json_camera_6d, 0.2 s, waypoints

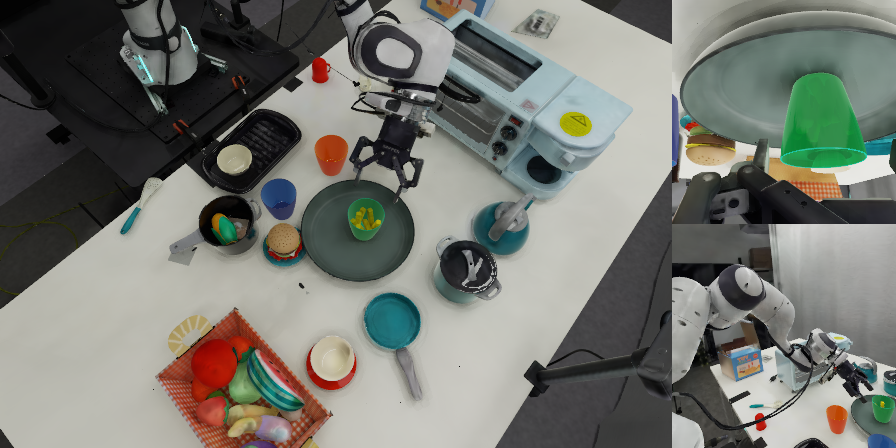R 82 -64 919, -33 89 32, 90 40 -19, 87. Camera 880, 1 -45 -89
{"arm": {"position": [0.082, -0.064, 0.919], "rotation": [0.300, -0.223, 0.927, 0.896, 0.400, -0.194], "gripper": 0.087}}

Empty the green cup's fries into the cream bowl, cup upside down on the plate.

{"arm": {"position": [0.081, -0.054, 0.925], "rotation": [0.300, -0.223, 0.928, 0.897, 0.397, -0.194], "gripper": 0.088}}
